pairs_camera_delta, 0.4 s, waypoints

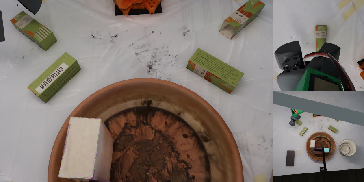R -204 -136 390, -6 46 89, 63 -67 39, 56. Camera 359, -3 -42 -91

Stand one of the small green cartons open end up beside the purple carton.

position x=-19 y=-29 z=+32 rotation rx=+2.1 ry=+6.0 rz=+1.4 grip=-7
